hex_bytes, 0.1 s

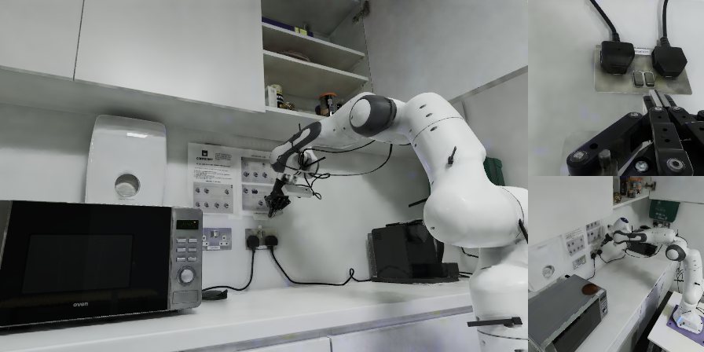R 37 -174 1284, -38 77 51, -81 -1 -59, 0. Camera 119, 1 -26 97, 100 4 0

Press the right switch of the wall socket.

8058057FE800800800FFA
